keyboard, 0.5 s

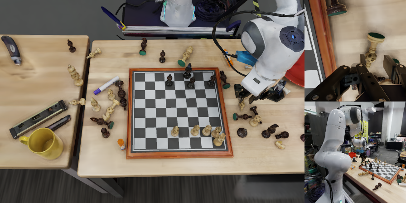R 358 801 409, 0 100 1, 100 0 -8, 32. Camera 844, 1 89 45, 100 -1 0

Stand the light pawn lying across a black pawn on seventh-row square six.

> a1 f15
